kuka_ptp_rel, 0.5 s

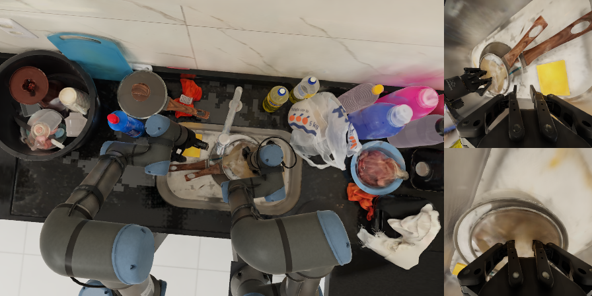R joints -76 -131 -125 -18 101 68, 458 -217 30, -12 17 -98, -82 -57 0, 35. L joints -92 -127 -112 -40 63 -165, 513 -18 112, -15 -45 -88, 23 85 -47, 31. Camera 456 -100 1331, 5 0 -100, 8 -100 0

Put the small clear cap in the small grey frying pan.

R: PTP_REL {A1 -0.02, A2 0.01, A3 0.01, A4 -0.06, A5 0.01, A6 -0.02}
R: GRIP(0.0)
L: PTP_REL {A1 -0.91, A2 -3.03, A3 -0.08, A4 3.45, A5 -0.35, A6 0.70}
L: GRIP(30.9)
